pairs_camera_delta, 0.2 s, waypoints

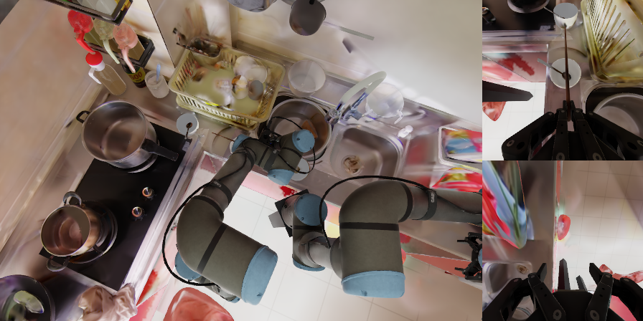R 738 323 894, -4 27 96, -31 91 -27, 88. L 86 -40 1140, -40 7 92, 39 -89 24, 10. Camera 1171, 0 -26 -97

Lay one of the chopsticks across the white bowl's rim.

R: position x=+0 y=+0 z=+0 | L: position x=+0 y=+0 z=+0 rotation rx=+0.1 ry=-0.1 rz=+0.0 grip=-10
